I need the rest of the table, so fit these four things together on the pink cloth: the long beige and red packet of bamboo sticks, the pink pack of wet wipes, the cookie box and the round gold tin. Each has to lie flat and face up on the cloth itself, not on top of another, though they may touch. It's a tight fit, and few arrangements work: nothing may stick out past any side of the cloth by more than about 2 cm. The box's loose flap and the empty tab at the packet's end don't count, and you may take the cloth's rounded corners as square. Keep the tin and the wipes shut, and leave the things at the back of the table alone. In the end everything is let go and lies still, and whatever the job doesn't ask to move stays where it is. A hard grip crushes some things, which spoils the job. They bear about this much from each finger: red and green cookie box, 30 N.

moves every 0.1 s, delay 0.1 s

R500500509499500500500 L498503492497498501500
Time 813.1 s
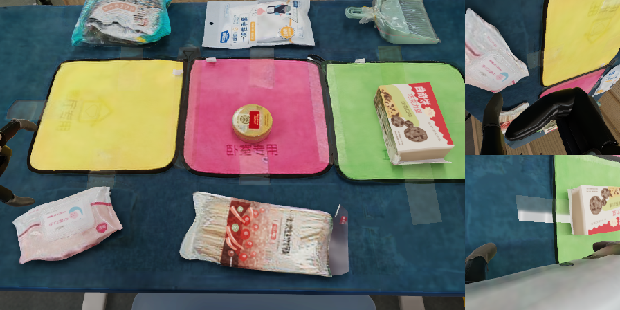C559 R596645316468587537504462593104e616566245 L412641328556575535498459591102e382568254

R501501518497499501500 L497507485494496501500
R501501534494498502500 L494512477489492502500
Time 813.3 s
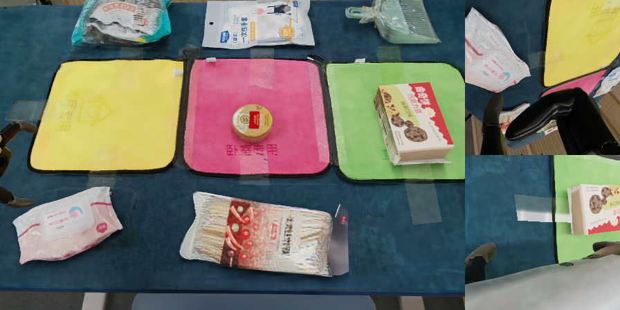C559 R596646318468588536504464593104e616566246 L412642327555576534496461592102e382568254

R503502545491497501500 L493514473485489503500
R502501556487496501500 L493516470482487503500
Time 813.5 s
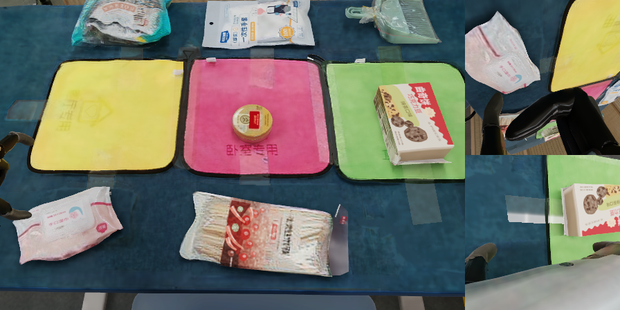C559 R596647325465589530504469595104e616563252 L411644322551580531492468595102e381565252

R503503561484495502500 L492517470480486503500
R504503561485495501500 L494519473482487502500
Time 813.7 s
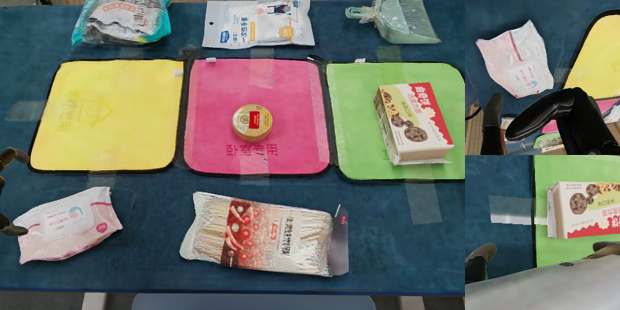C559 R596648337461590520502479598104e614558261 L409648316545586525484481597102e380563251

R506506558486495500500 L495519477484489502500
R505510545489496499500 L499517486489492501500
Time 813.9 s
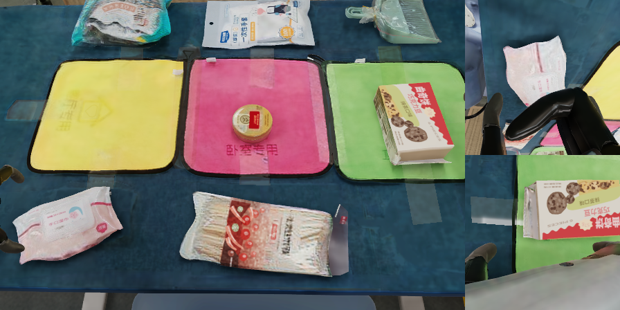C559 R597648349458590509500490600104e610555270 L407652311541590517476492597102e380561251

R505512535493497497500 L501515493493495501500
R502514520495498499500 L501509498497497500500
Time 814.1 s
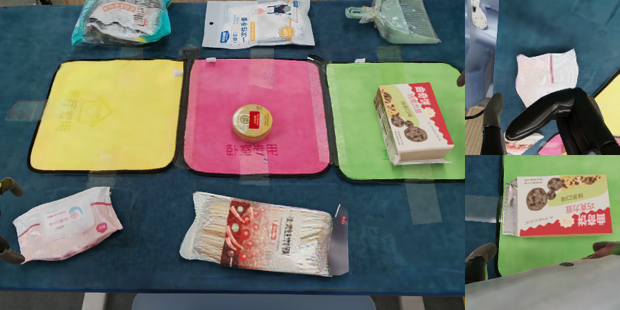C559 R598650358457590502498497600104e606556277 L407655308539591513471499596102e381562252

R500513513497498499500 L502503500
R500510505
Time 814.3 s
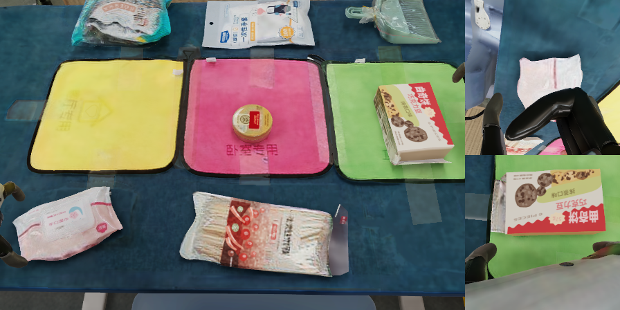C559 R599652361457590499497500600104e604559280 L407657308539591512469501595102e381564253

R499504501
hold
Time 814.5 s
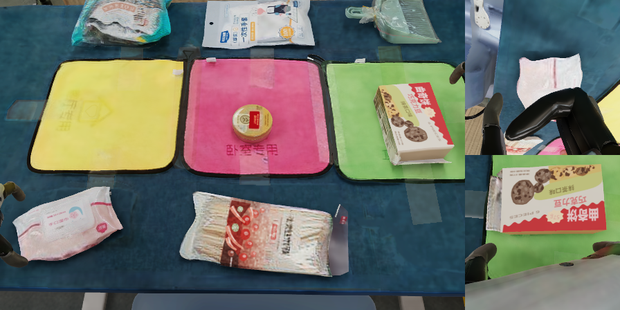C559 R599653362458591498496501600104e603560282 L407657308539591512469501595102e381564253

hold
hold
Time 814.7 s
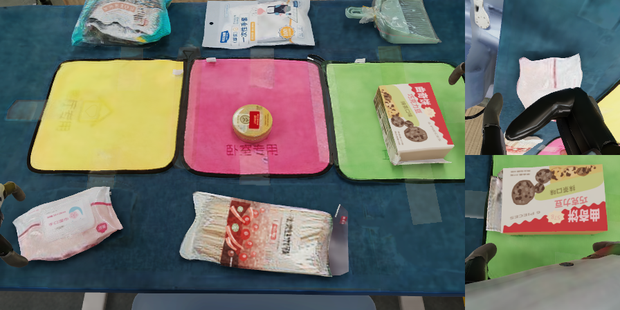C559 R598654362458591497496501600104e603561282 L407657308539591512469501595102e381564253

hold
R497505501 L499509502
R494510502 L497519503
R493518502 L498525502
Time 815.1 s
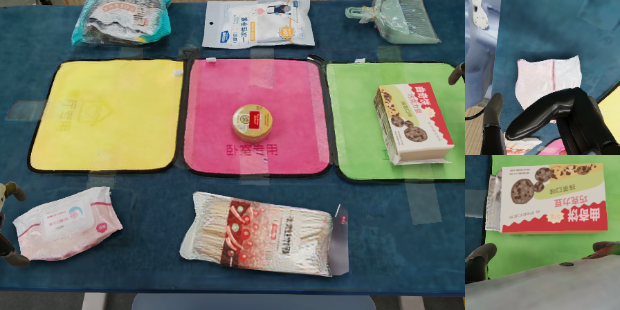C559 R598655362458591498496501600104e603562282 L406659308539591512469500595102e381566253

R494522502 L500525501
R496521500 L501521500
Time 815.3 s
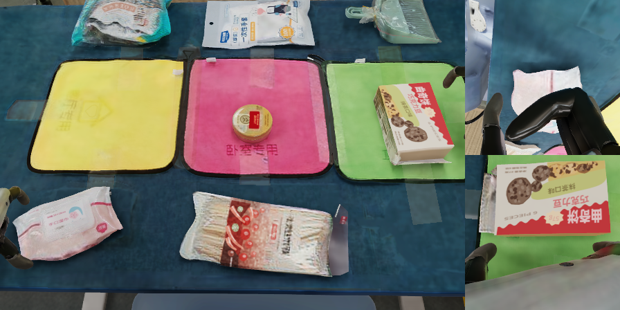C559 R597658363458591498496501600104e602565282 L406664309539591513469500595102e382570253

R497517499 L501517499
R499514499 L500509499500501500460
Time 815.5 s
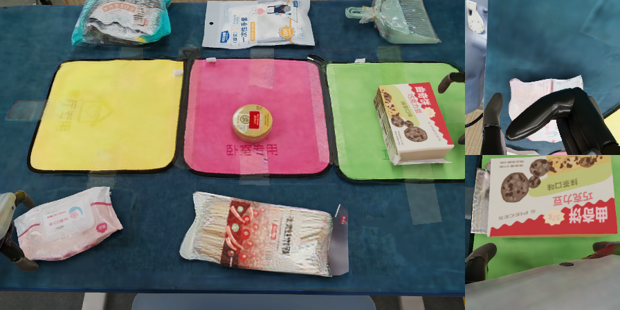C559 R596662363458591498496501600104e601569283 L406668309539591513469500595102e383573253

R499512499 L501504499500501500460
R499508499 L500502498500500500462
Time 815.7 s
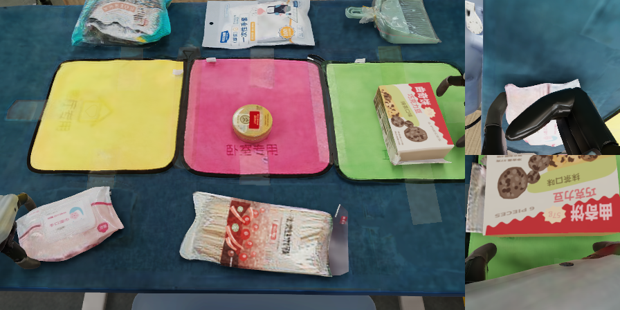C559 R596664363458591498496501600104e600571283 L406669309539591513469500595092e383574253

R499503499 L499502498500500500464
L499502498499500500464
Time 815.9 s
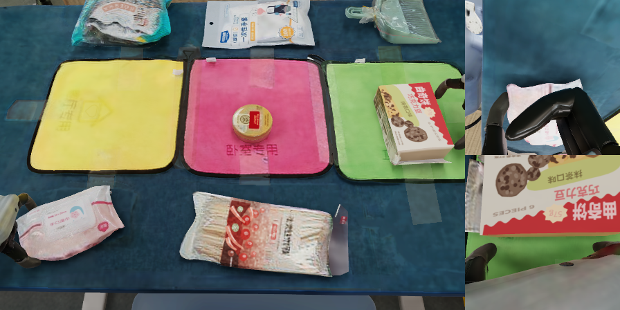C559 R596665363458591498496501600104e600573283 L406669309539591513469499595091e383574253

L499502498499500501464
L499502498
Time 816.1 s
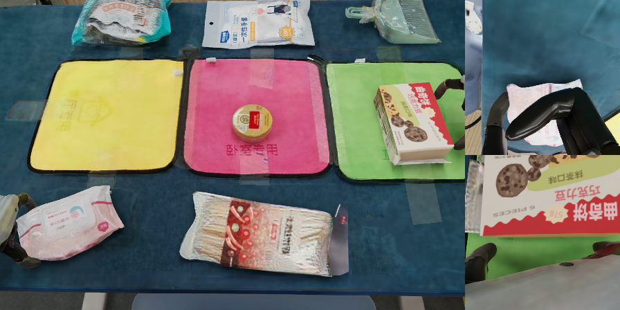C559 R596665363458591497496501600104e600573283 L406669309539591513469499595091e383574253

L499502498
L499502498
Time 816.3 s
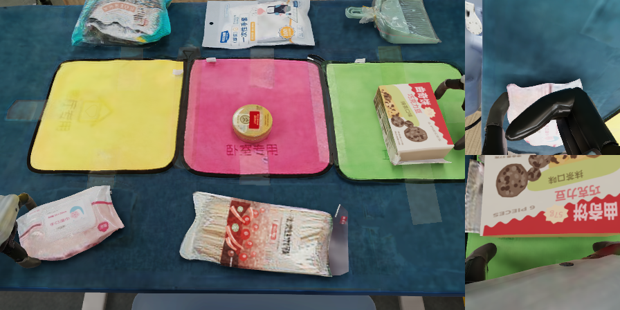C559 R596665363458591497496501600104e600573283 L406669309539591513469499595091e383574253

L499502498
R494500500 L500496500
R489500500 L501491501
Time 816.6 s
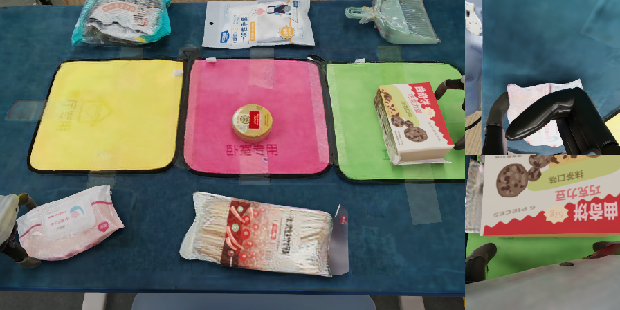C559 R596665363458591497496501600104e600572283 L406669309538591513469500595091e383574253

R488500499500504501500 L504488510500502500490
R491499498500506502500 L507486519501503500490
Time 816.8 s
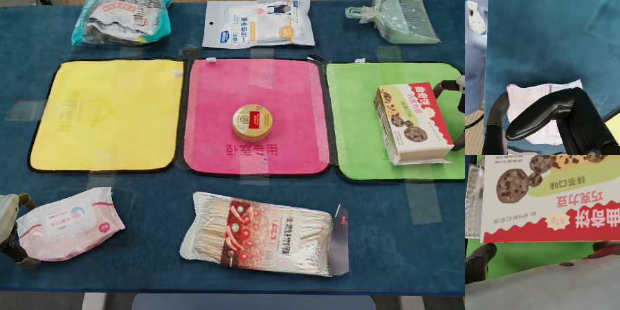C559 R594666363459591498496500600104e600571282 L407668309539592511470501595091e383573254

R489500494499510504500 L512490527501505500490
R489500494500512504500 L514495530501506500490
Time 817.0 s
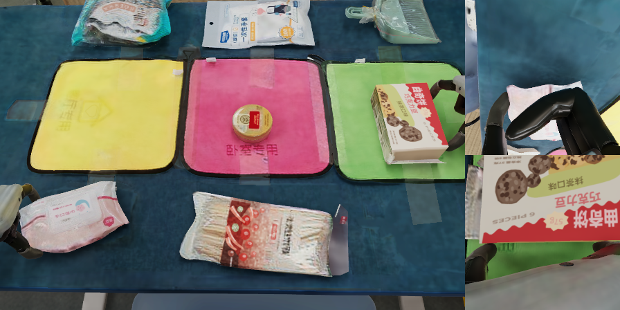C559 R592666362459591500501500600104e602570281 L409665313539592511472501596091e383571257

R484500493499513506500 L514497532501507500490
R484500493499513505500 L513497532501507500490
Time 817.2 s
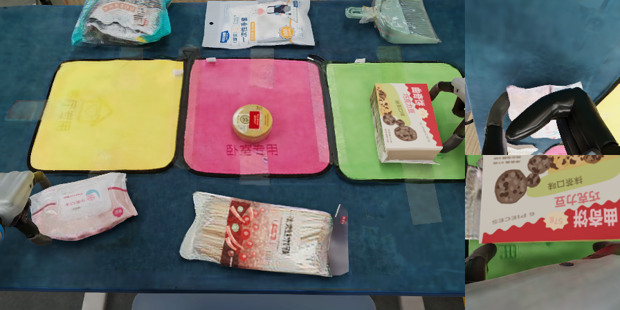C559 R590666361458590504509500600104e603570279 L412665319540591509476501597091e384570261

R481500493500515506500 L514497532501507500490
R479499494501516505500 L513497532501507500490
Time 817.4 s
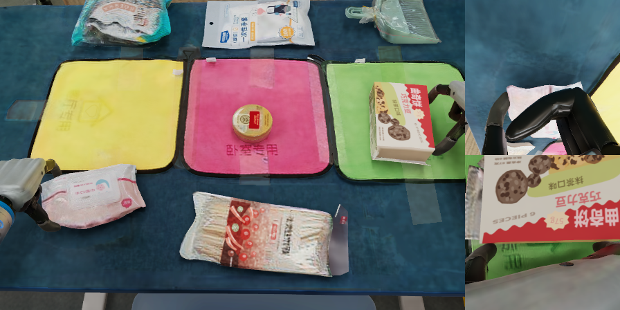C559 R588666360456590508519500598104e603569279 L415665325540591507481501598091e385570266

R474500496501518505500 L515498532501508500490
R469501496501521505500 L516498531501508501490
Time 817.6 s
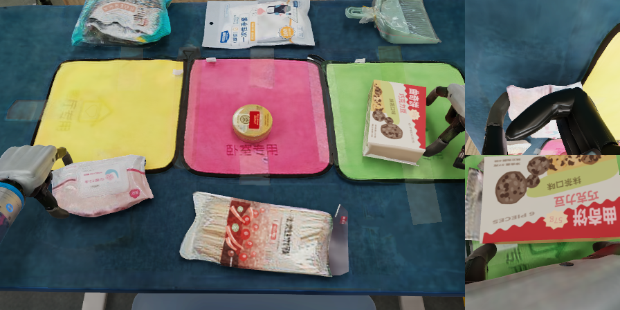C559 R585666359456589514531500595104e602570280 L418665331541591505486501599091e387569270

R466501497501523504500 L520498528500509500490
R464501499501523503500 L523499526500509500490
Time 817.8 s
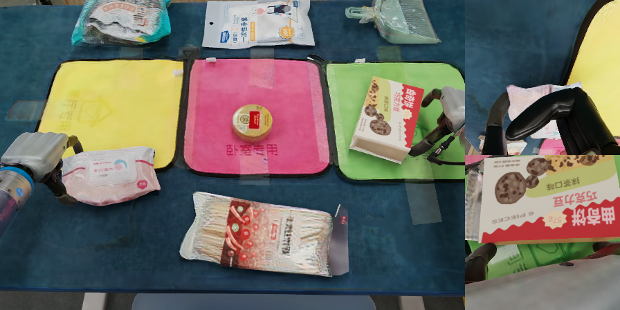C559 R580666358457588522546500589104e598573284 L422665336540591503492500600091e389568274

R464501501501523503500 L525499523501509500490
R464502503500523502500 L527500521501509500490
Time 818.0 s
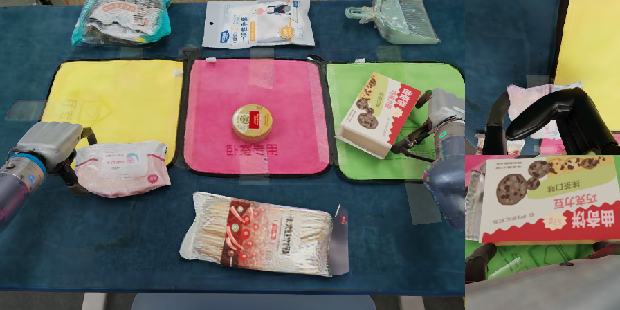C559 R574665359461587530560499580104e591578288 L427665341541591500498501600091e391568277

R467502506500522501500 L530500517500509500490
R469502507500520501500 L531500516500509500490
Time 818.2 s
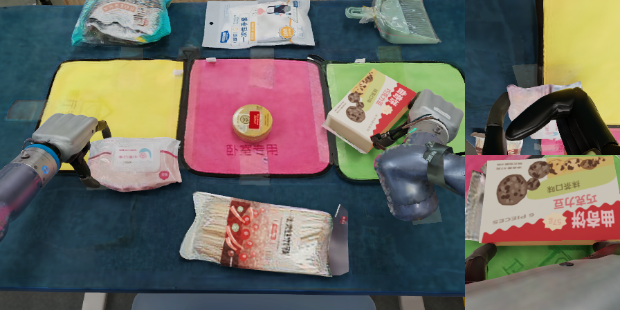C559 R568665360466587537572500569104e582583293 L432665344540591498504500600091e393568280

R476502511500511501500 L532500513501508500490
R480502515 L533500511501508500490
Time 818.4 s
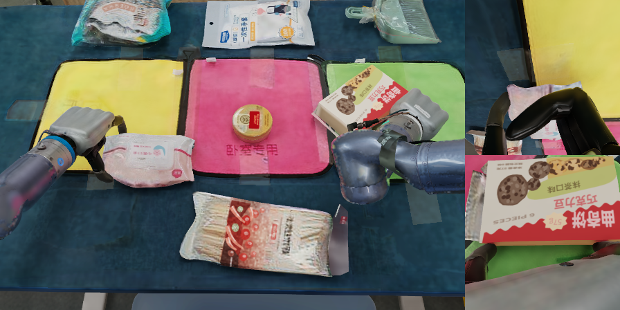C559 R563665362470586540580500560104e573586295 L438665347540592495510500599091e396569284

R488501520499491500500 L535501507500508499490
R491501521499482500500 L533501507500507500490
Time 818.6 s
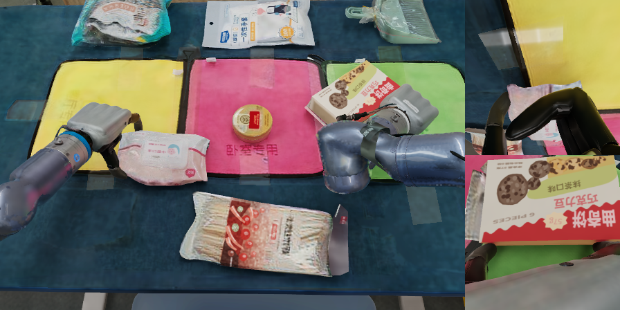C559 R560666365470587540580500560104e570586296 L445665349540591493516500599091e398570286

R495498524500478500500 L533501505500506500490
R494499525500476499500 L534501503500506499490
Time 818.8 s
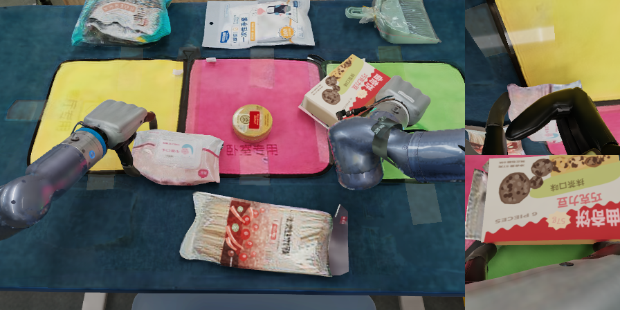C559 R558666370464587535571501571104e572584296 L452666349539592491521501598091e401571289

R490499525500474499500 L530501502501505499490
R489499524499474499500 L526500501501503500490
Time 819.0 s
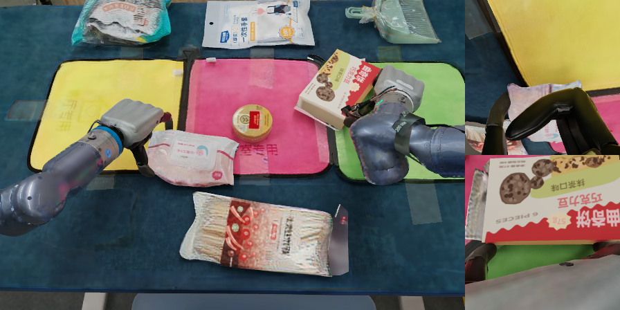C559 R556666375459587528557500582104e576582296 L458666350539591490525501597091e404572291

R487499523500475500500 L520500500
R486499522500475500500 L518499499
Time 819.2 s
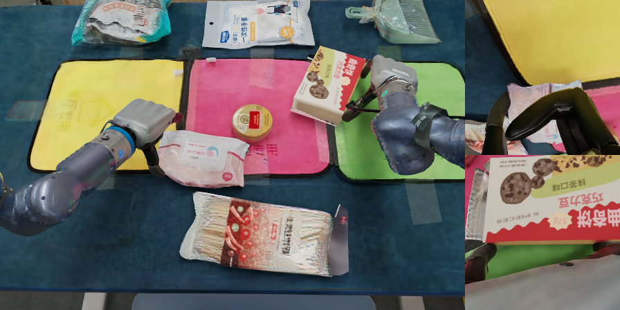C559 R554666380455587520541500591104e579580296 L463666349539592489526500597091e407573293

R486502516499477500500 L516500498
R485501514499479500500 L516500498
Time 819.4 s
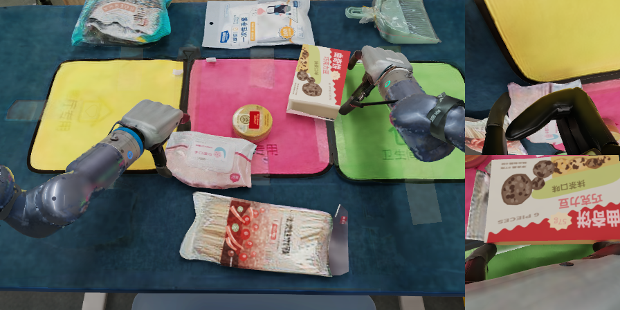C559 R551665384452587512524500597104e580579295 L466667349539592489526500597090e409574294

R486502508500485500500 L516500498
R488504503499490500500 L517501497
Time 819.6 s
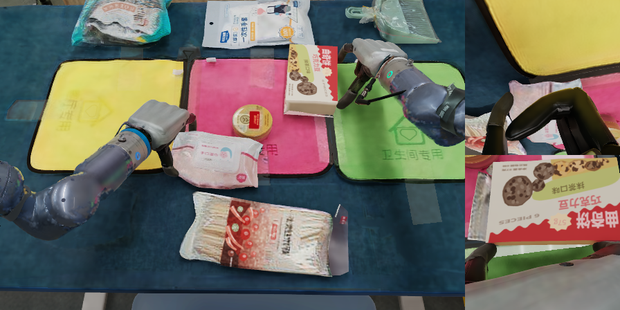C559 R548665387450587506511500599104e580581294 L468666349539592490526500597089e411575295

R489504500499494501500 L516501496
R490503500499497500500 L513501496
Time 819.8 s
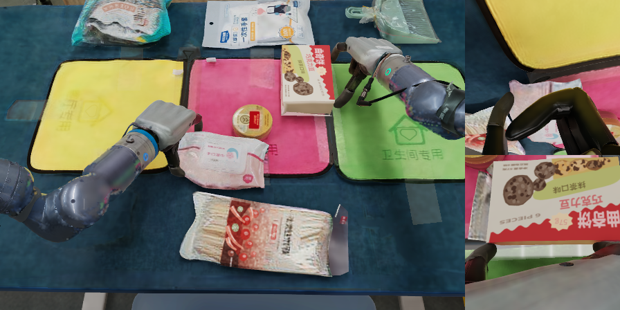C559 R546665388450587503505500600104e580583294 L471667348539592490526500597088e412576296

R494503499 L508501498
R495501499 L504501499
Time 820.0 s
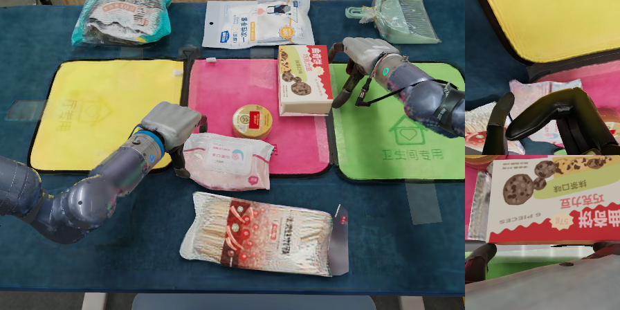C559 R545665388450587502504500600104e579584294 L473667348539592490526500597088e414576296

R498501499
R498501500 L501502498499500500475
